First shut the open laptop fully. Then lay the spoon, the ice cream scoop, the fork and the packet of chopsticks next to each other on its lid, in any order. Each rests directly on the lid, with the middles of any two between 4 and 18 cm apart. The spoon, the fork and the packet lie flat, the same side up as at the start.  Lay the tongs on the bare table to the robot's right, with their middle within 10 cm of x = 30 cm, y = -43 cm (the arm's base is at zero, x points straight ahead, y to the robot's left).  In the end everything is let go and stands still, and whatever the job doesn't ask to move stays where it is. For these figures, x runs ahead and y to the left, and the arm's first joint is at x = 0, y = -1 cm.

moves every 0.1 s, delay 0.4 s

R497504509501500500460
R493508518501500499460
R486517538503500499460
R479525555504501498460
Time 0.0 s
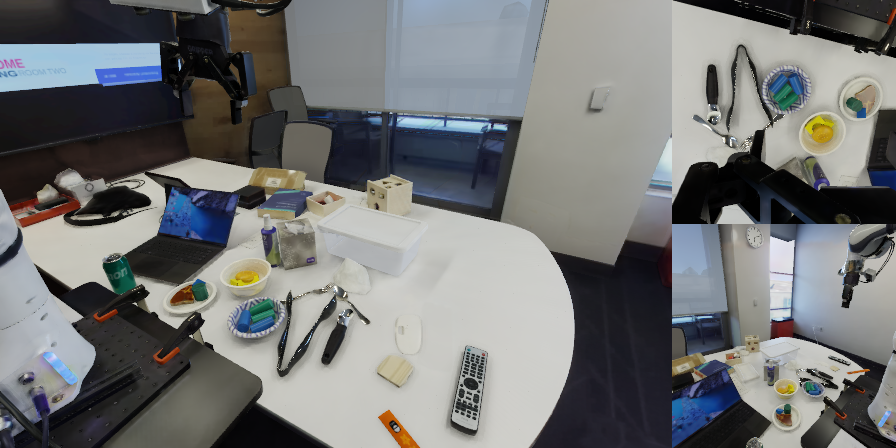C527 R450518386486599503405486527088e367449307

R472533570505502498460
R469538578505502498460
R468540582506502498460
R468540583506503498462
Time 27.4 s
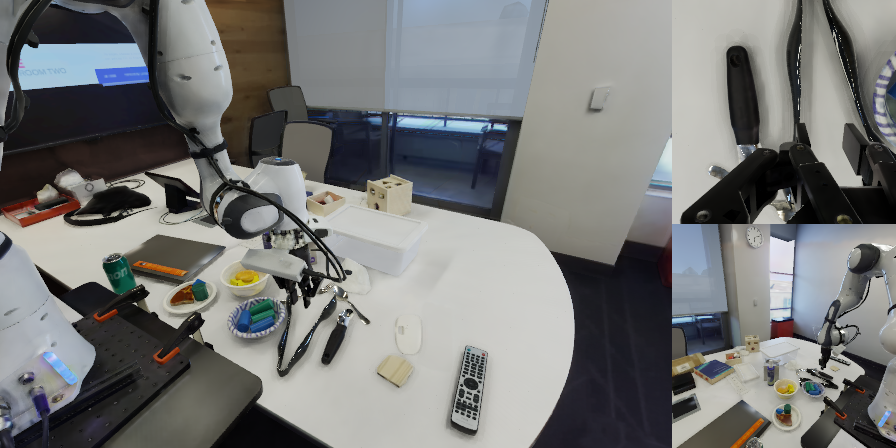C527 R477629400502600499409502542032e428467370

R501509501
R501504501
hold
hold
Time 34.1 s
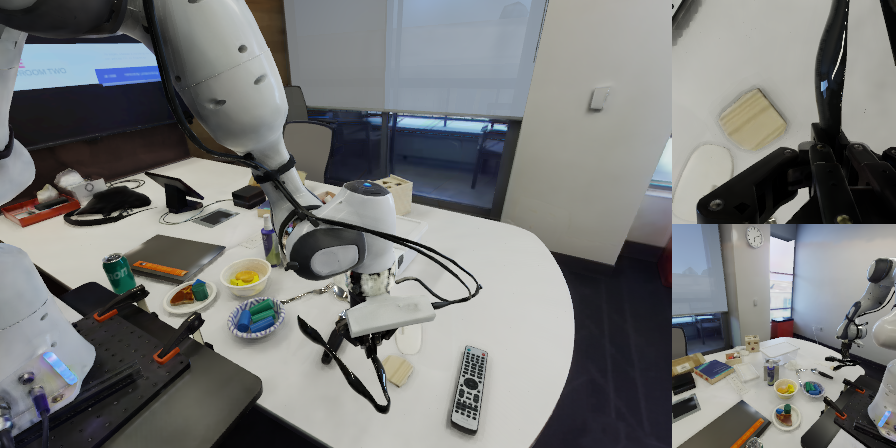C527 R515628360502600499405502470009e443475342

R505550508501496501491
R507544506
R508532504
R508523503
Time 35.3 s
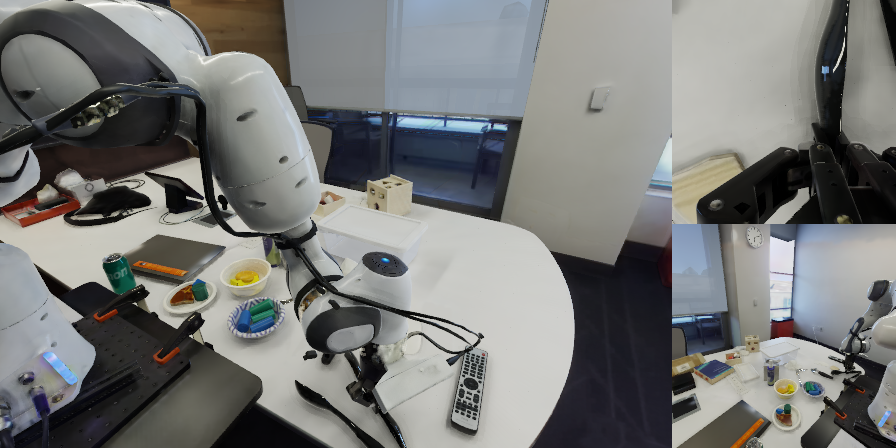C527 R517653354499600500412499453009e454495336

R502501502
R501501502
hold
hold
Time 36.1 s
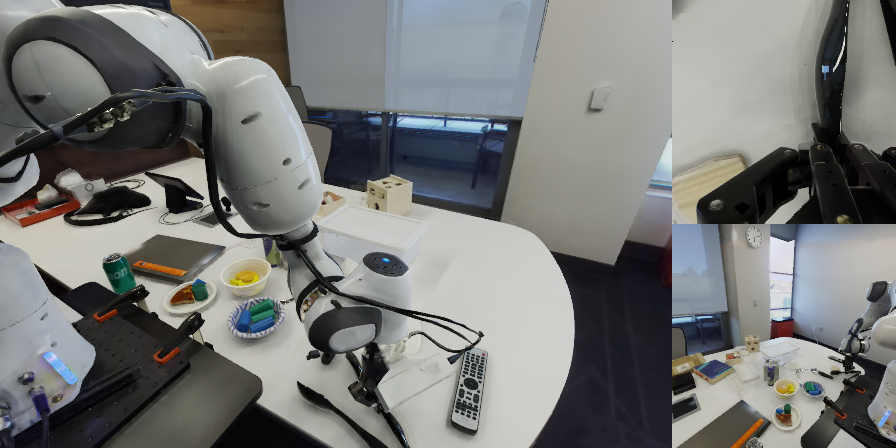C527 R518653355499600500412499452009e454496337

R500498499500501500515
R500497500500501500506
R500487501
R500478501
R498461503500503500500
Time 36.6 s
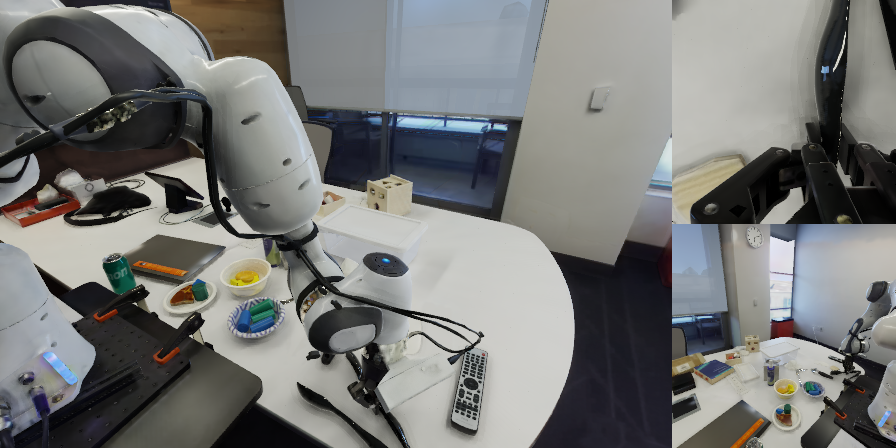C527 R518653355499600500412499452021e454496337

R496444505500506500500
R485438518500514501528
R474438530501521503528
R460447550501530504524
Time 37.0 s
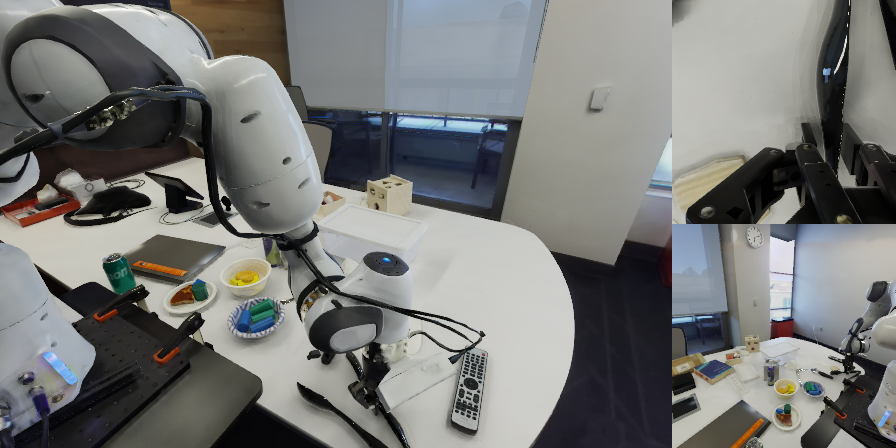C527 R519652355501600500412500452024e453493337

R451456566501536505515
R445468575500540505507
R444476576500542504500
R448485571499542503500
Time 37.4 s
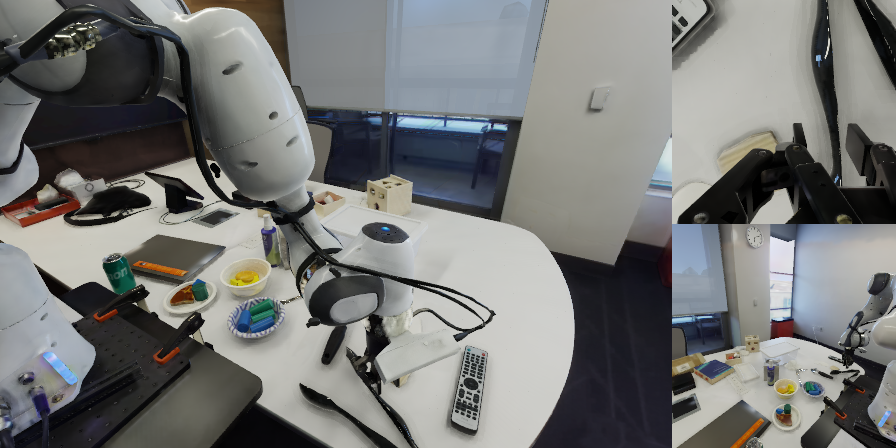C527 R520638361504600500405504467045e449485342

R452492565499541502500
R463502548500531501500
R471511534500521501500
R481515515500513501500
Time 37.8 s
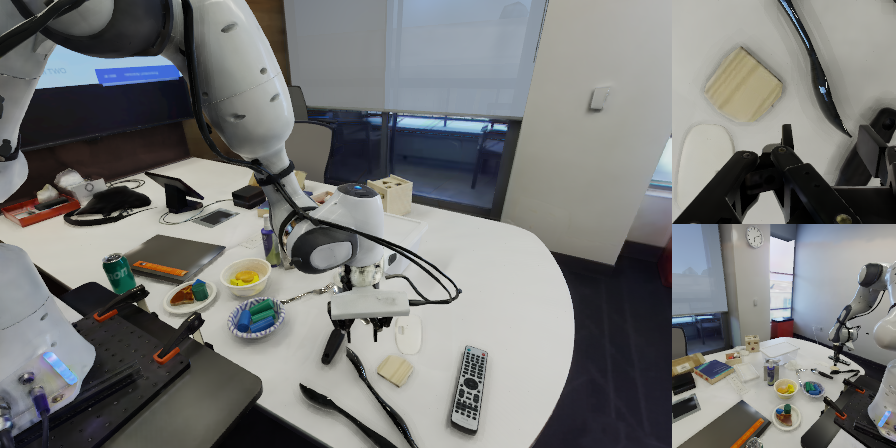C527 R507633386501600500400501506052e443478356

R489519504500508501500
R494516498500505501500
R497513497501503501500
R498507499501503501500
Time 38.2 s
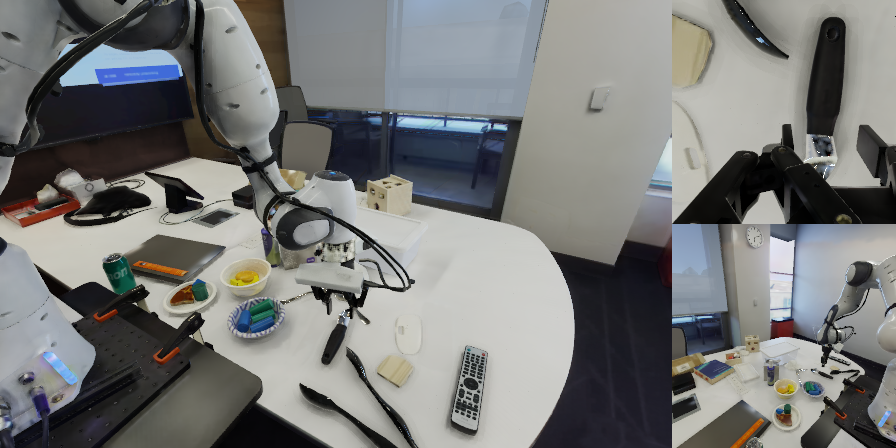C527 R497635401501600500405501530052e439478368

R499502501
hold
R499498501
R498499501
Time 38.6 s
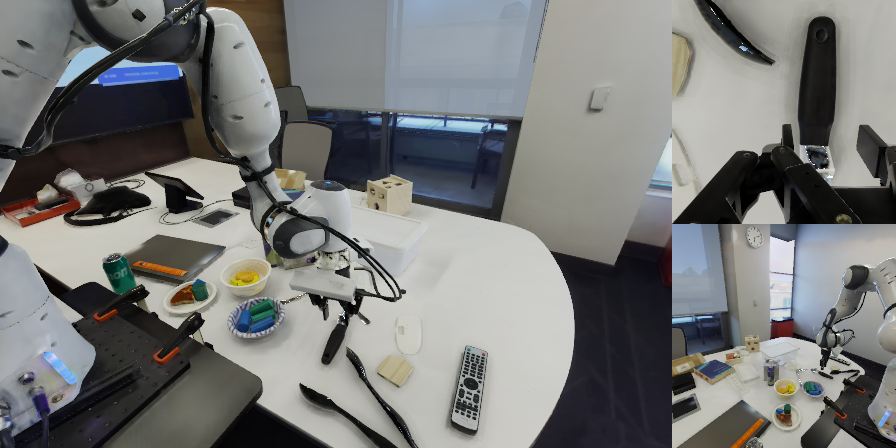C527 R496639400501600499405501532052e440480370

R497499501
R497499501
R497499501
R497499501
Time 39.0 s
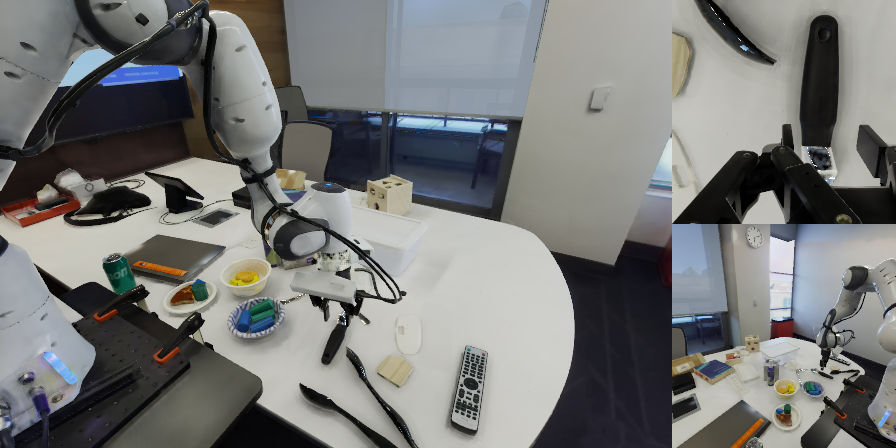C527 R496640400501600499406501533052e440481370

R497499501
R497499501
R497499500
R498499499
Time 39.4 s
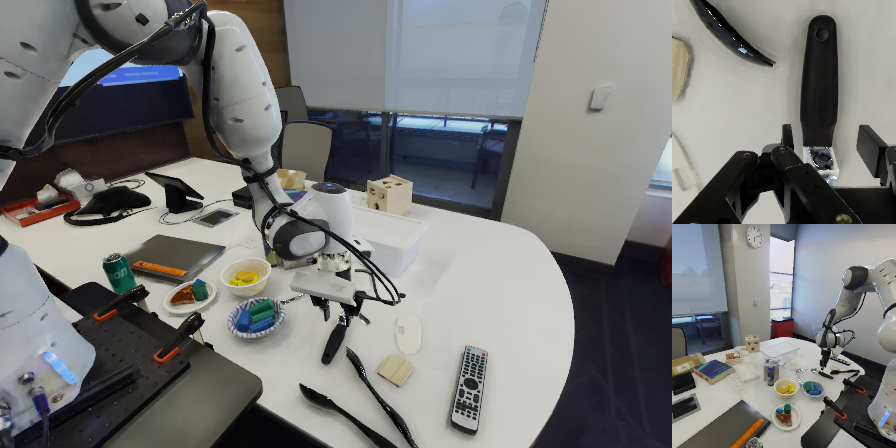C527 R496640400500600500406500535052e440481370

R498499499
R498499498
R498499498
R499499499
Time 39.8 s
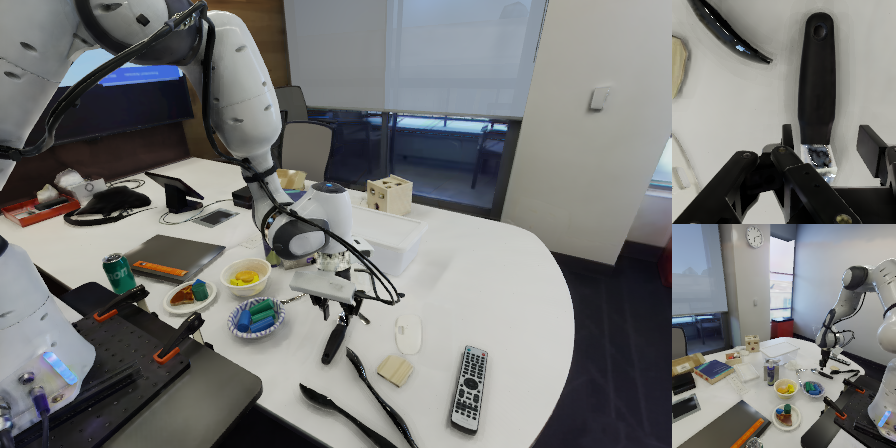C527 R496640401500600500406500535052e440481370

hold
hold
hold
hold
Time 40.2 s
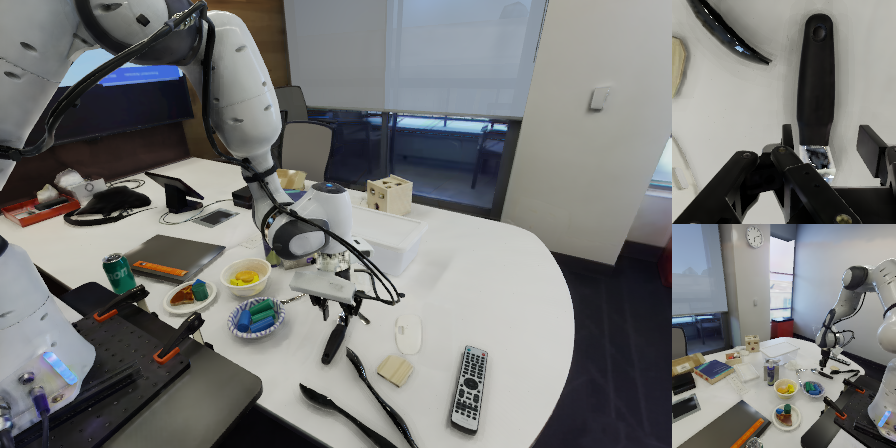C527 R496640401500600500406500534052e440481370

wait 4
R501507501500498500500
R502516503500496500500
R502526504500496500500
R503536504
R505537504
R508536504
R510530504
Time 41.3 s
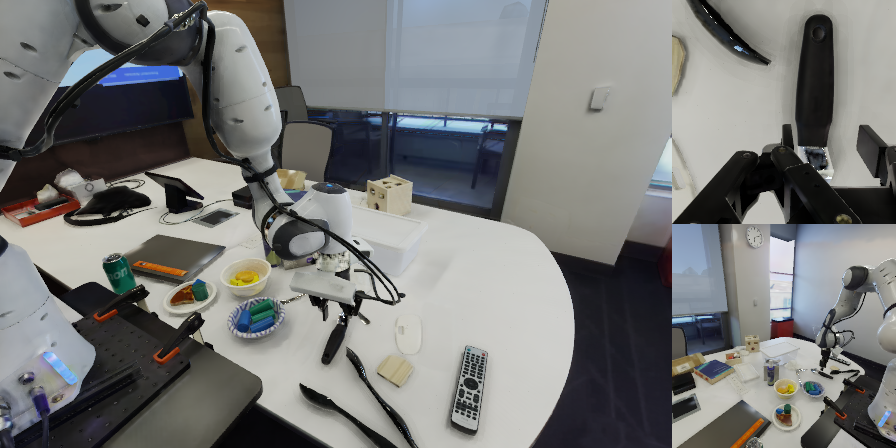C527 R495641401499600500405499532052e441482370

R511525505501499497500
R511520504501500497500
R510517504501500497500
R510514504501500496500
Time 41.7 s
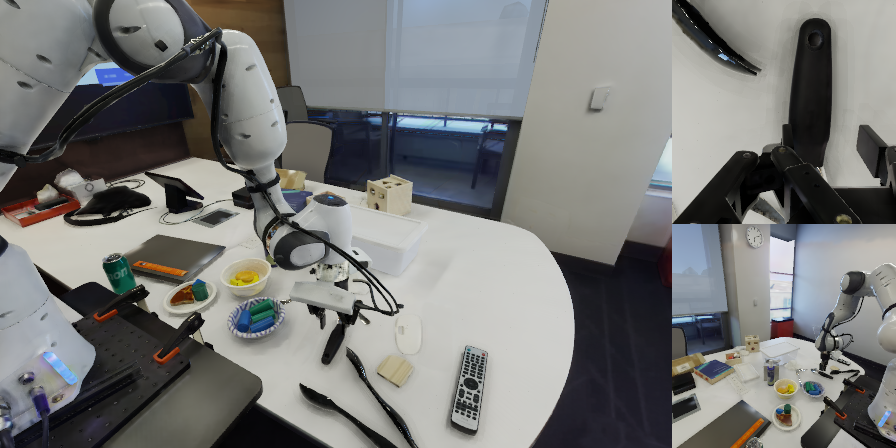C527 R493648400497600499405497531052e443486371

R509512504501500496500
R509511503501500497500
R508511503500500497500
R508510503500500497500
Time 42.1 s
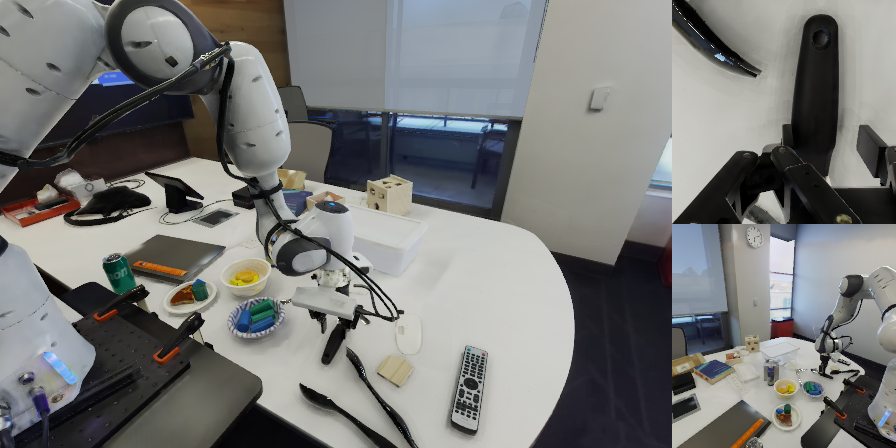C527 R494651401497600499405497531052e444489372

R507510502
R505508501500500498460
R503504500499500499460
R502501500499499499460
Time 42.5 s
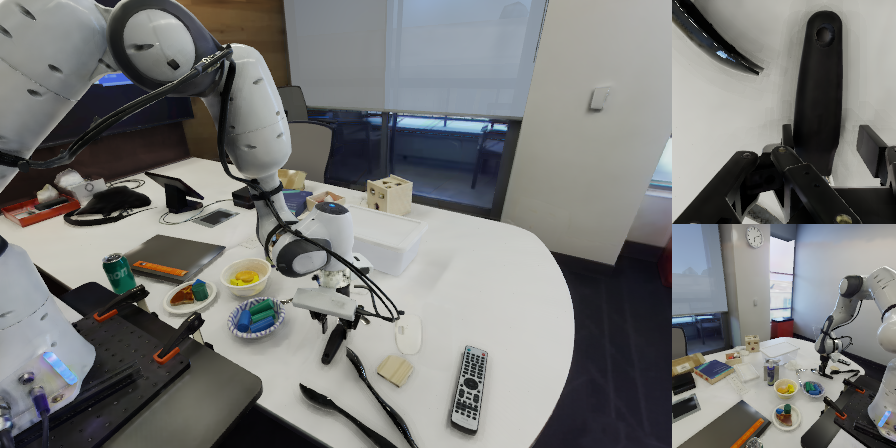C527 R495651401498600500405498531052e445490372

R501498499499500499461
R500497499499500500465
R500497499500500500465
R500497499500500500465
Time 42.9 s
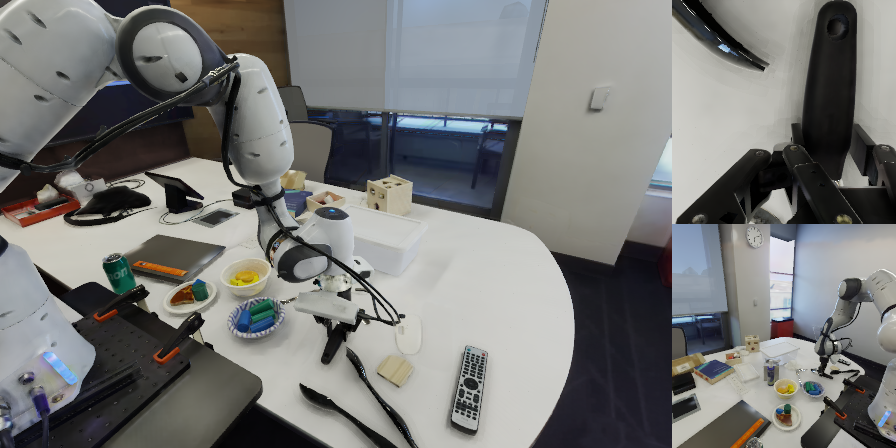C527 R496654402499600500405499531037e445493373

R500497499
R499497499
R499497499
R499497499
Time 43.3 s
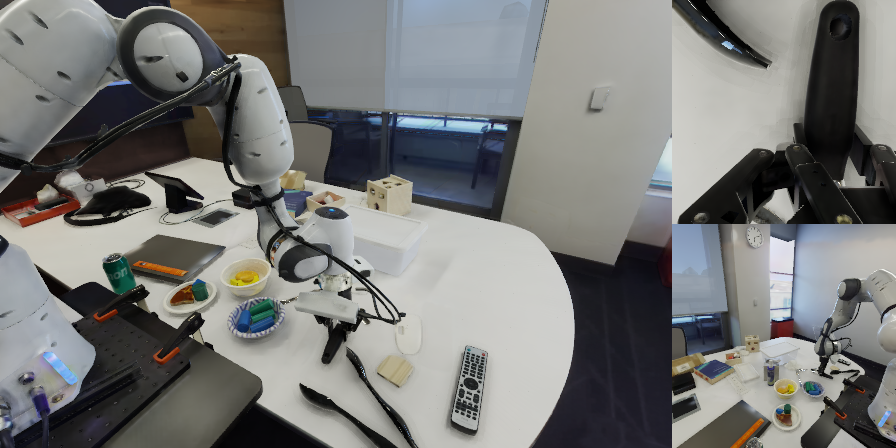C527 R496654402500600500405500531036e445493373

R499498499
R499498499
R499498499
R499498499
R499498499
R499498500
R499498500
R498498500
R498498500
R498499500
R498499500
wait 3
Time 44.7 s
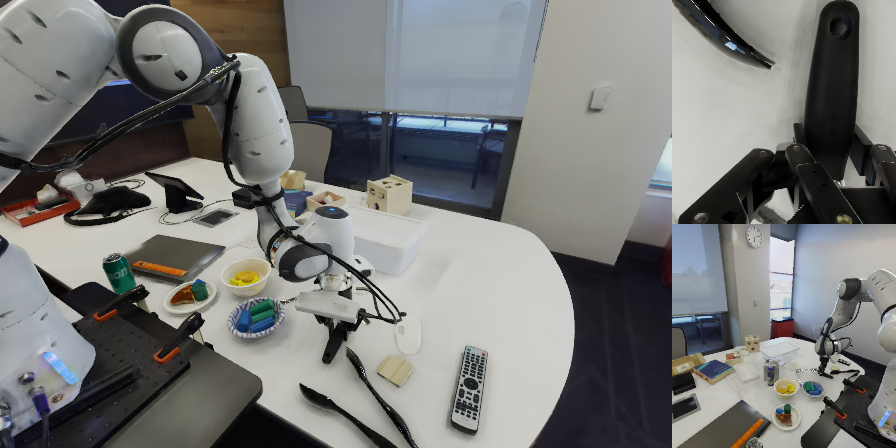C527 R496653402500600500405500531036e445492373

hold
hold
R499490501
R499479502
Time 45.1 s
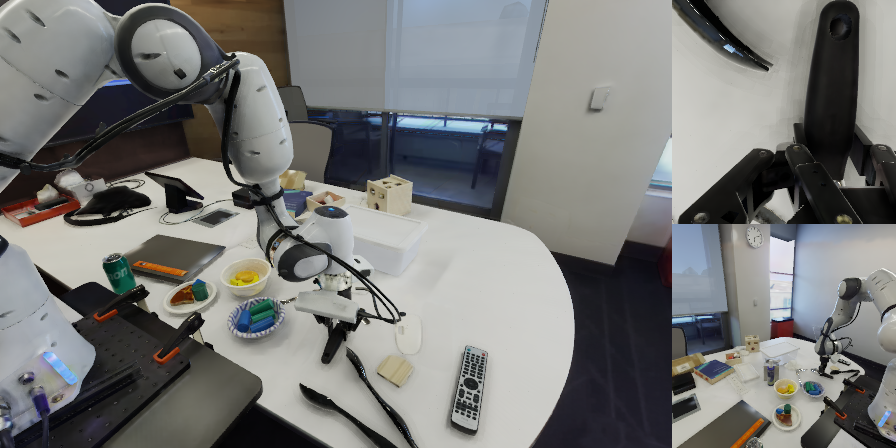C527 R496653401500600500405500531036e444491373

R489460509500495500490
R478444515500491501490
R459435526499485501490
R444431534498480502490
R431438541498477501490
R423447545498476501490
R420461547498476501490
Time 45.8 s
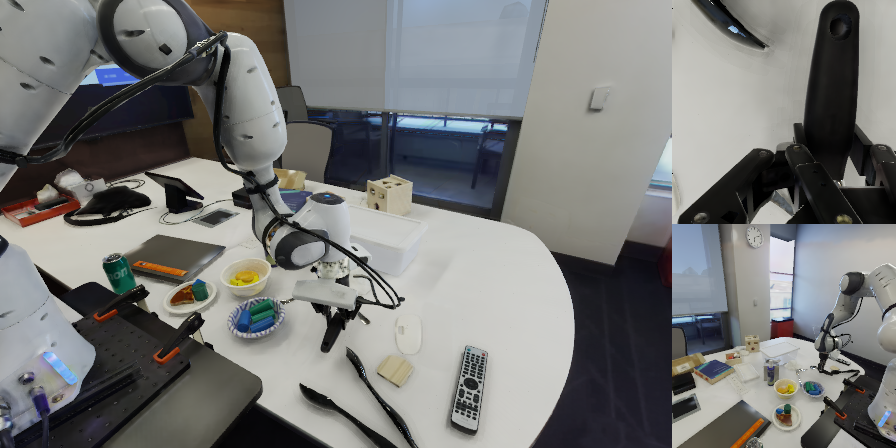C527 R493642406501600501403501525036e439482372

R420473548498476501490
R421484549498477501490
R423492550498477500490
R425496552498478500490
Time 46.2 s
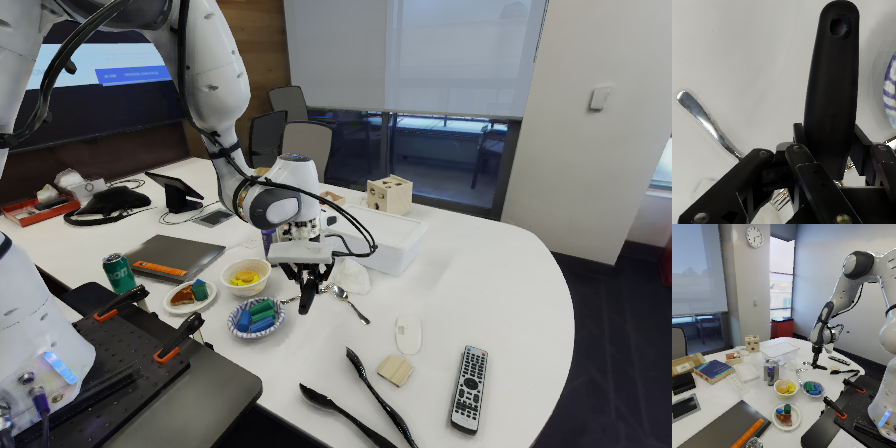C527 R472626420500600501400500502036e427469374

R427497554499478500490
R428498556499479500490
R429498557499479499490
R430498559499479499490
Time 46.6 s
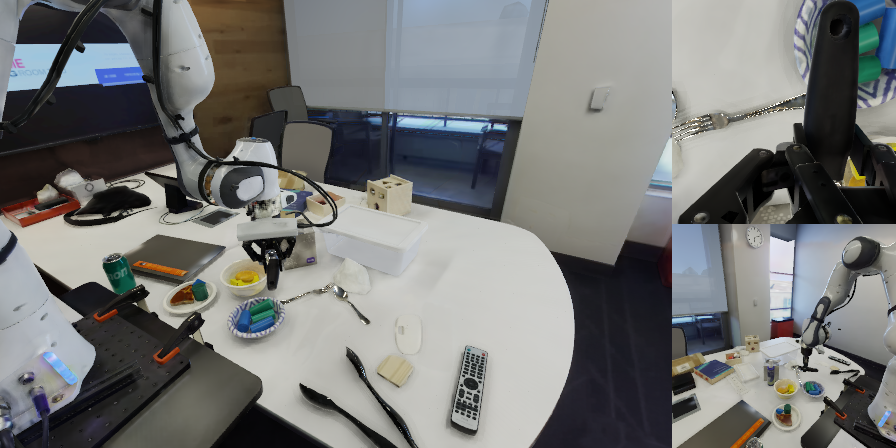C527 R447622435499600500403499477036e415464380

R430499562499478499490
R431501564499478499490
R431504566499479499490
R431507567498479499490
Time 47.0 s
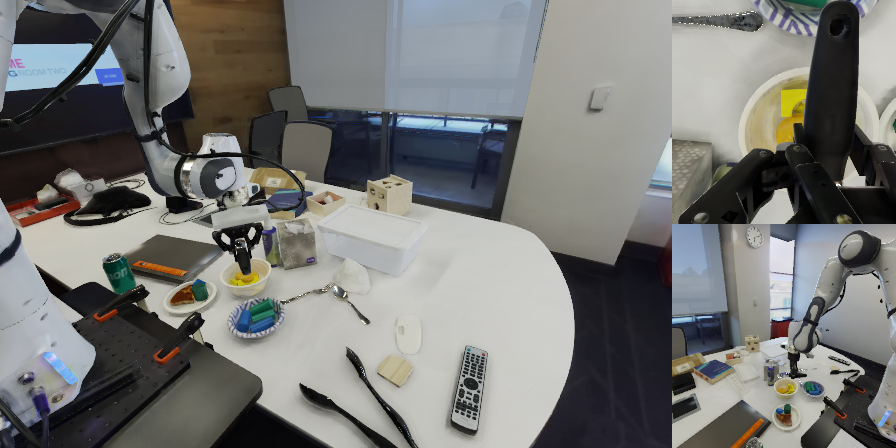C527 R422622450499600501411500454036e406464386

R430509568498479500490
R429511569498479500490
R428512570499478500490
R428516571499477500490
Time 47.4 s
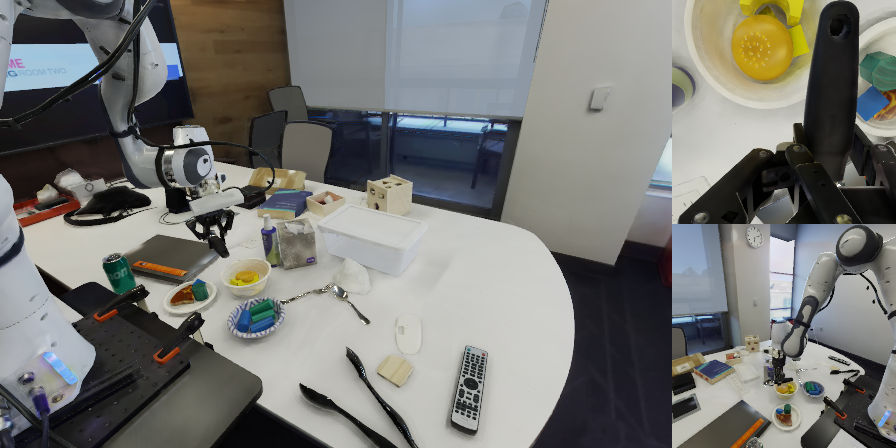C527 R399619465500600501424500435036e397465393

R427520571499477500490
R431533568498477500490
R434545566498477500490
R451561553498482500490
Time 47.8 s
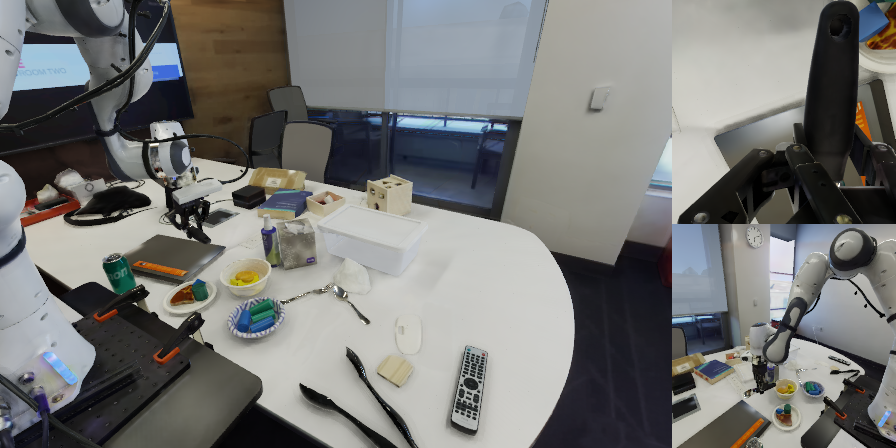C527 R375619481500600501441501420036e390471400

R466572542499486500490
R483571528499492500490
R495564520499495499490
R500550517
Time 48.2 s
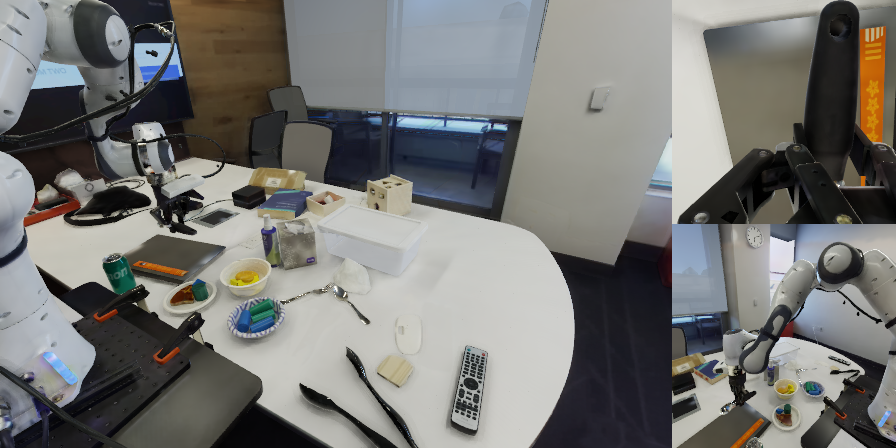C527 R354625496500600501460501408036e383483409

R501538516
R499528515
R498523513
R498520511
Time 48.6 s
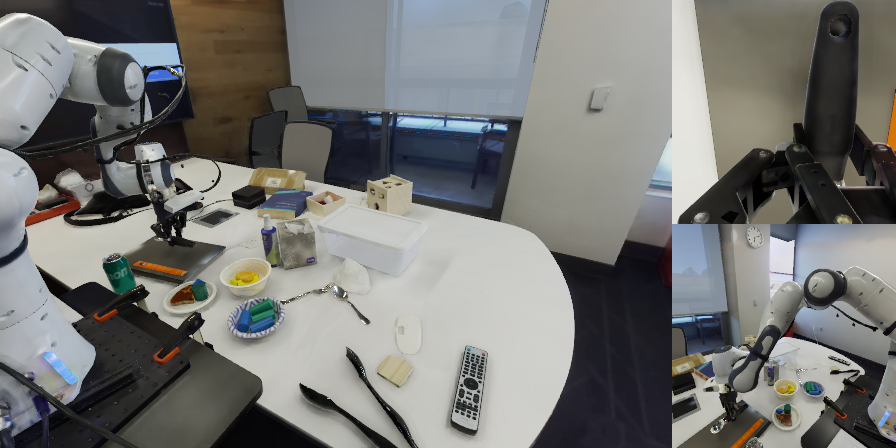C527 R350641499499600499465498406036e380497416

R498518509
R498517509
R498516508
R499515508
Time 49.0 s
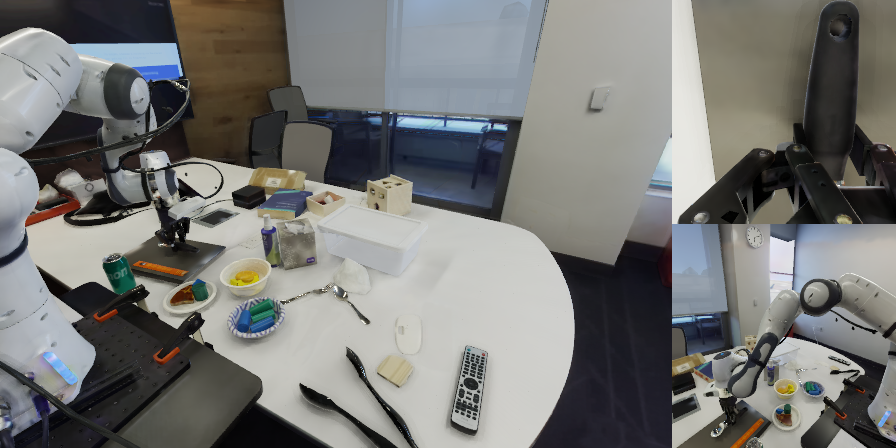C527 R350645500499600499466498406036e380502418

R499515508
R499515508
R499514508
R498514508
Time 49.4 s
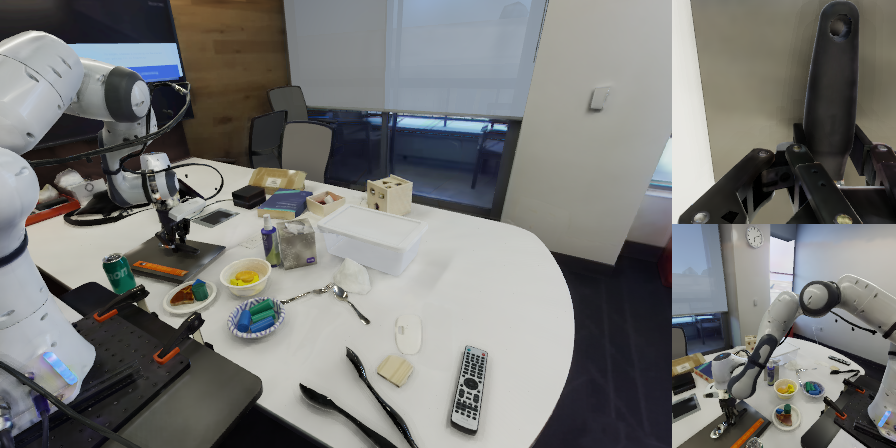C527 R350646500500600499466498406036e380504418

R498513508
R498513507
R498512507
R498509505
R499505504
R500501502
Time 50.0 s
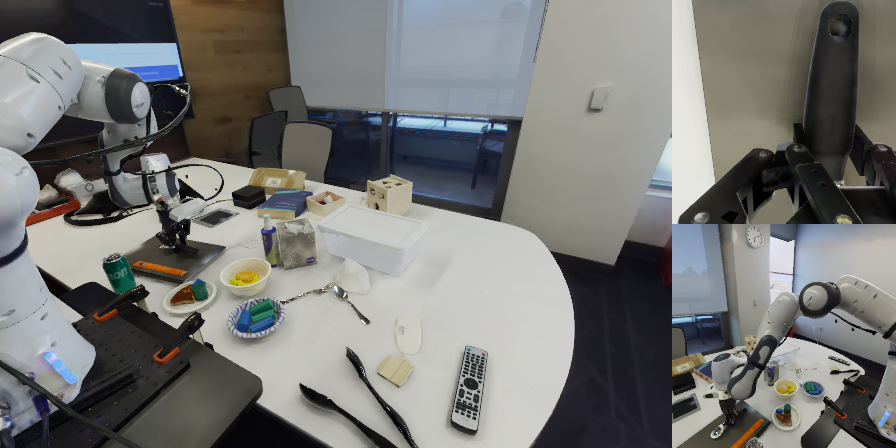C527 R350648501500600499466499406036e379505419

hold
R500500498
R500500497
R500500497
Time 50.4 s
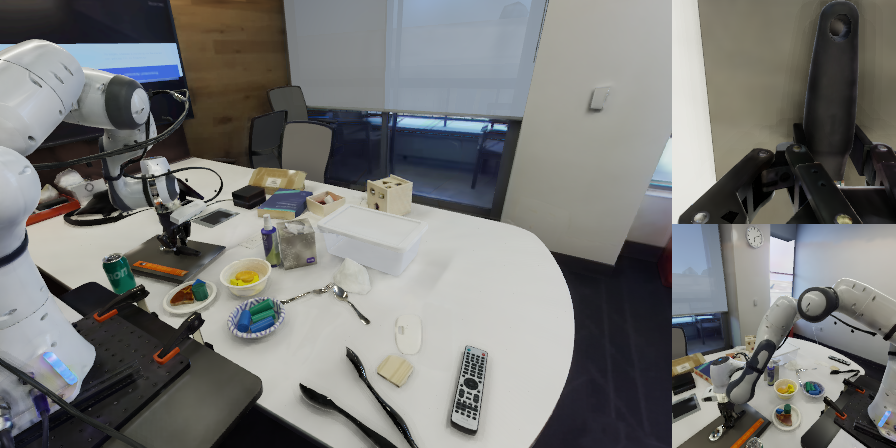C527 R350650503501600500468500405036e378508419

R500500497
R500500497
R500500497
R500500497
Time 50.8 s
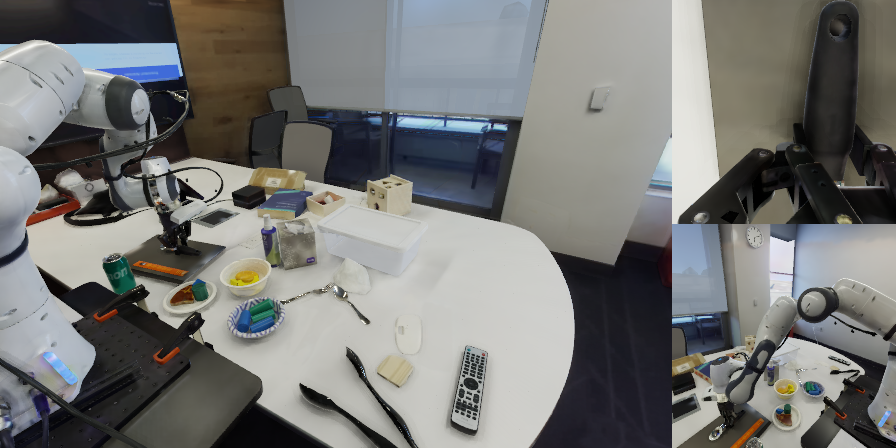C527 R350650503501600500467500406036e378508419

R500500497
R500500497
R500500497
R500500497
R500500497
R500500497
R500500497
R500500497
R500499497499500500514
R500499497499500500512
R500498497499500500512
R500496500500500500505
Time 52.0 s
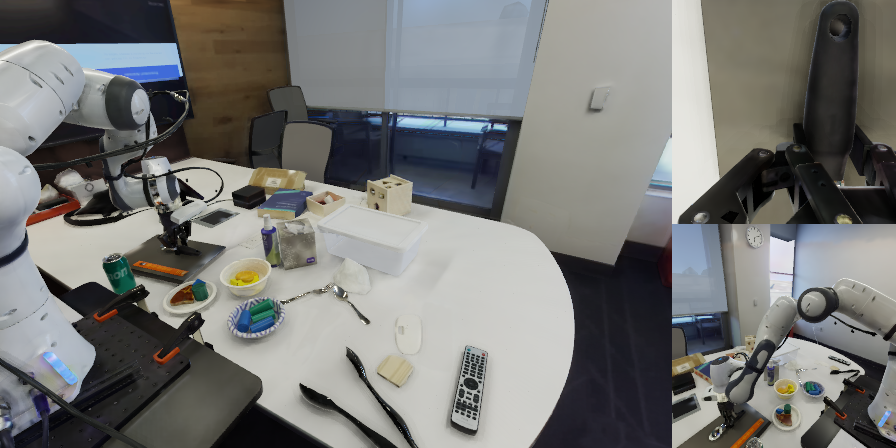C527 R350650503500600500467500406036e378508419

R501485502
R501475502
R503454502
R504435501
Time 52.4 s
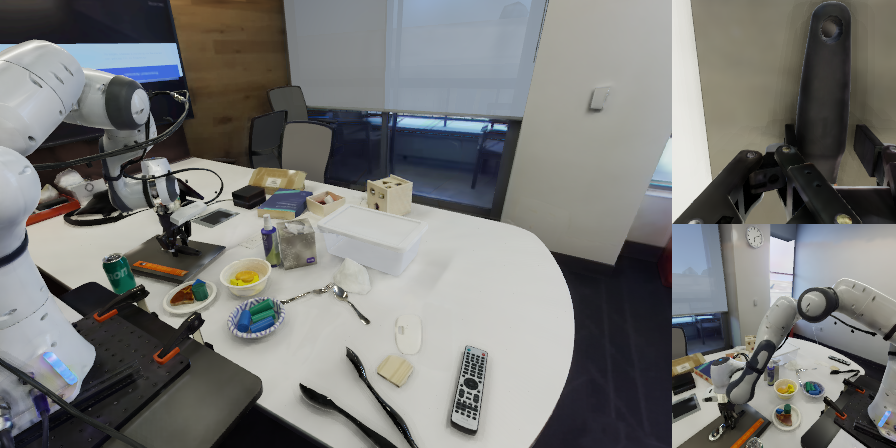C527 R350651502500600499467499406048e378507419

R519422492
R534415481
R554424468498502500483
R567436459498504500483
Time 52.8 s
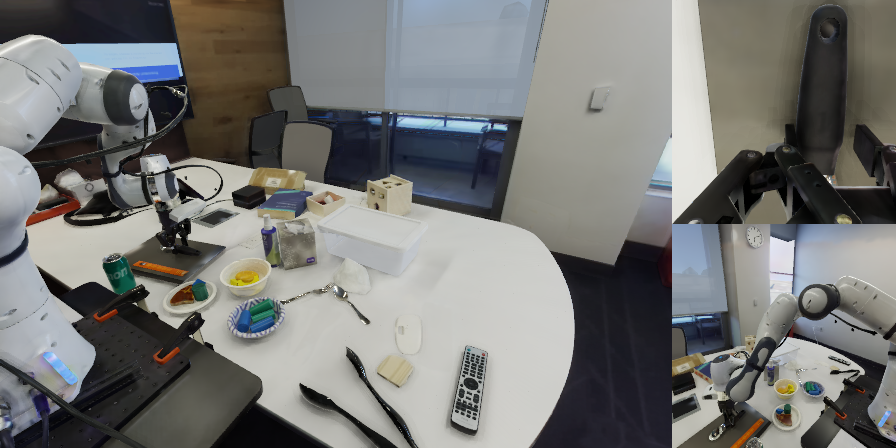C527 R350644503500600500467500406048e379501417

R575452452498506500487
R577464450499508499500
R575474452500509500500
R574479456501509500500
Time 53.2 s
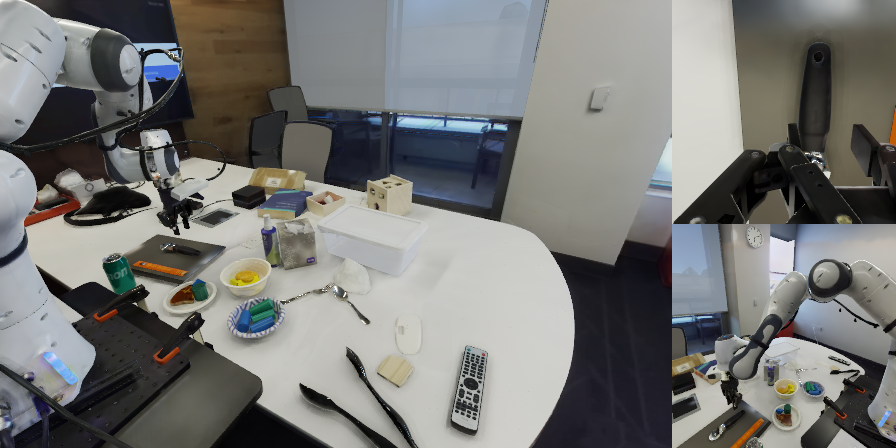C527 R362624499500600501465500406035e385486410

R575484459502509500500
R577486461503509499500
R577488463503510499500
R577488464503510499500
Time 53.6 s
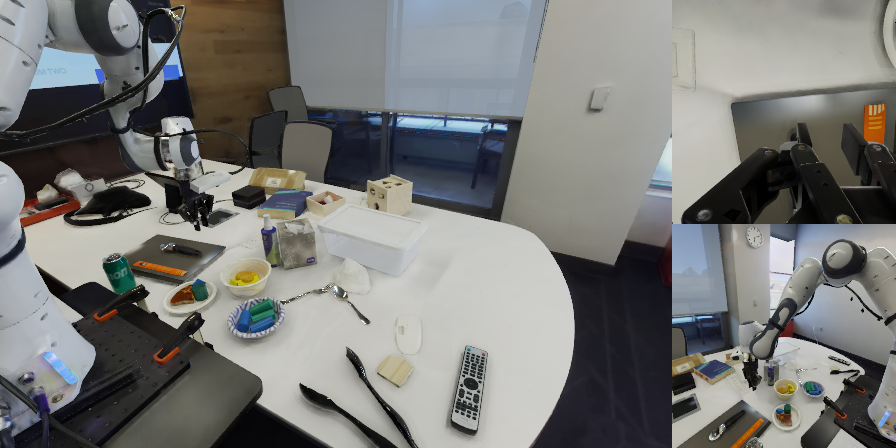C527 R388618485500600497456497410030e396473401

R577488466503510499500
R578488467503509499500
R579489468502509499500
R579489468502509499500
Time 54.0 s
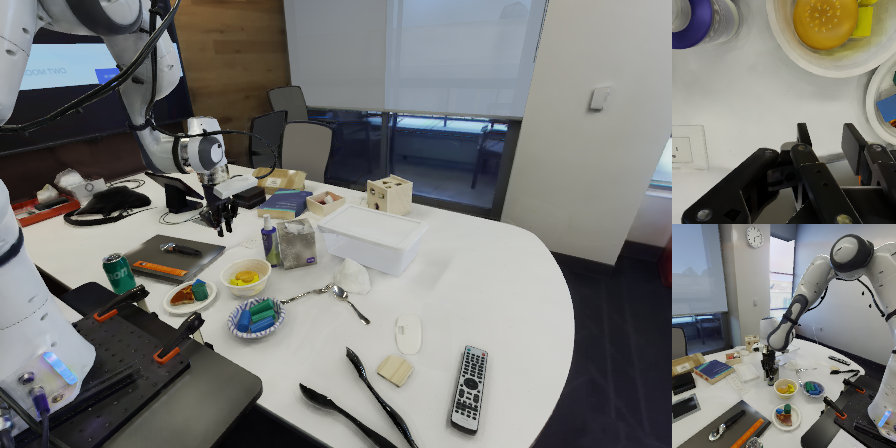C527 R412617472499600497446497416030e404468393

R580490469502509499500
R580491470503509499500
R581491471502509498500
R583491473502509498500
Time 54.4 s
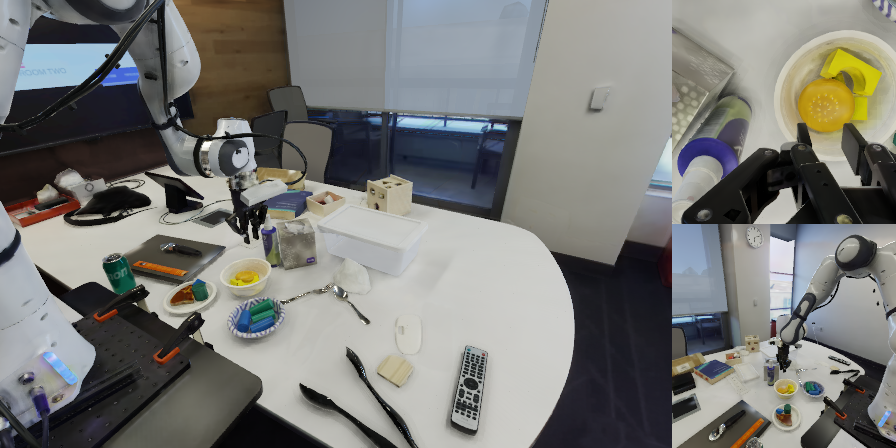C527 R437617459499600497437497422030e412466386

R585494475502509498500
R586499476502509499500
R585511476501509500500
R585522477500509500500
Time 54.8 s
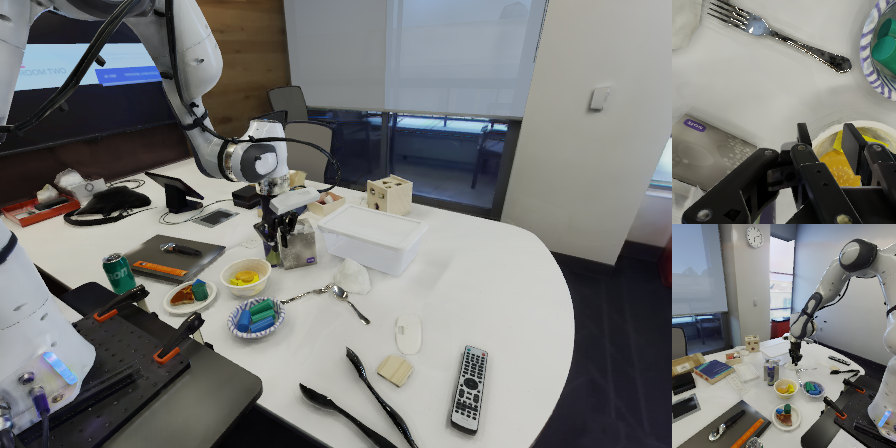C527 R461616446499600498429498430030e420466380

R577539482500509501500
R570553487500508501500
R552558497500506501500
R539559504500504500500
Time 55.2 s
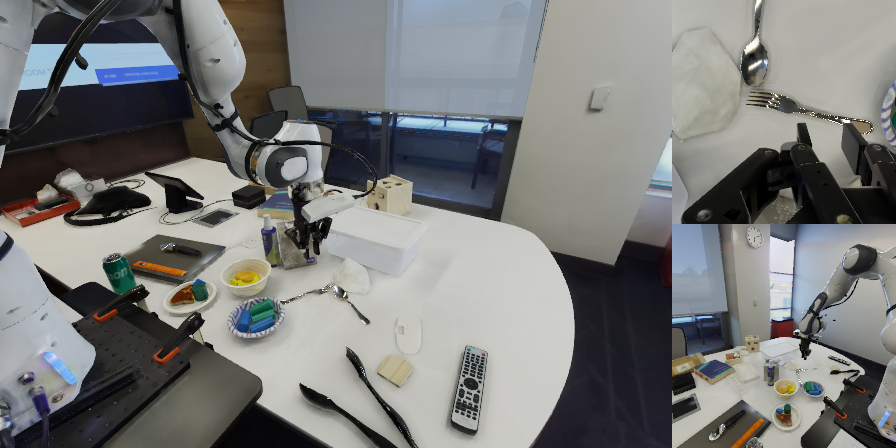C527 R485616434500600500421500438030e427470375

R527548512
R521537516
R518524517
R517515516
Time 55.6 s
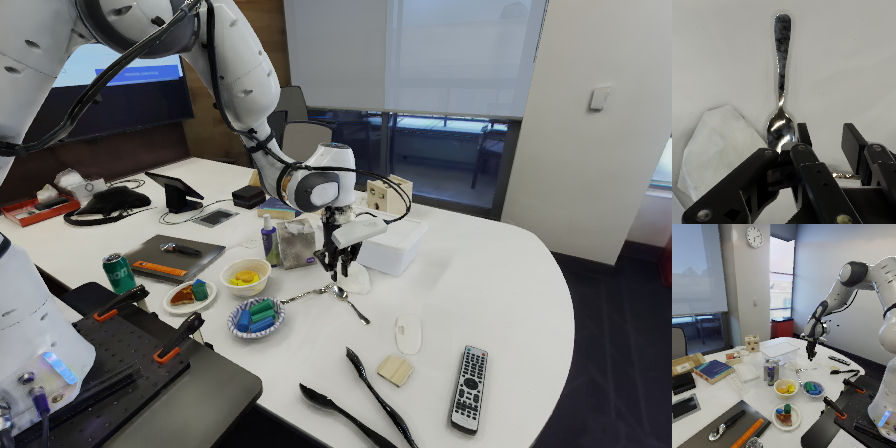C527 R499631426499600498417498445030e437481375

R517507515
R516503514
R515501513
R513501512
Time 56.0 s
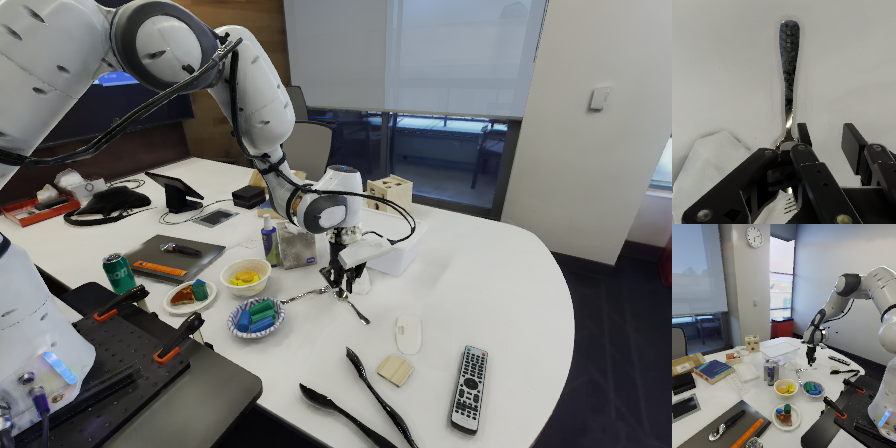C527 R500640427498600498416497446030e441489377

R513502512
R511502510
R508502507
R505502503
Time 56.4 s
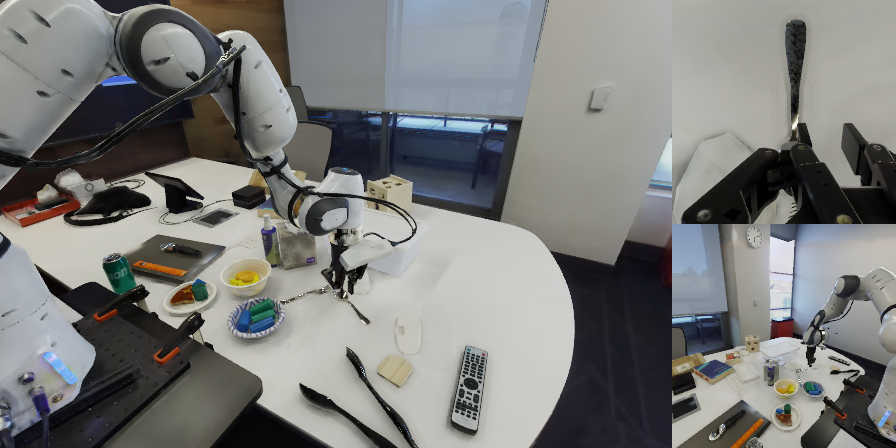C527 R501641428498600499416498446030e442491378

R502501501
hold
R499499498
R499498498
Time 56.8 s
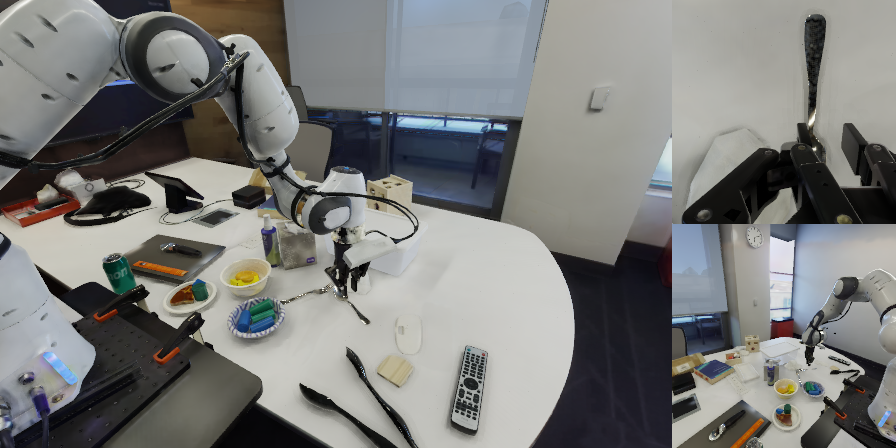C527 R504642431500600500416500445030e442493379

R498498498
R498498499
R498498499
R498498499
R498498499
R498498499
R498498499
R498498499
R498498499
R498498499
R498498499
R498498499
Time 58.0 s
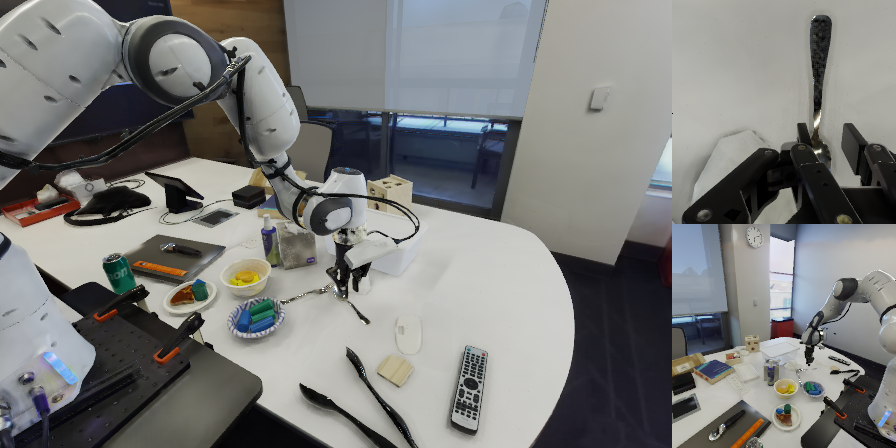C527 R504642431500600500416500445030e442493379

R498498499
R498499499
R498499499
hold
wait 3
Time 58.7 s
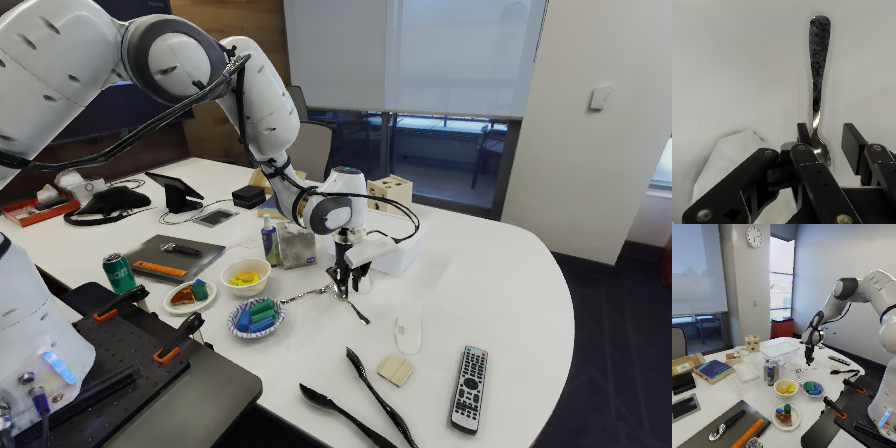C527 R504642431500600499416500445030e442493379

hold
R500508500
R500517501
R500524501
R502531502
R504532503
R508530505
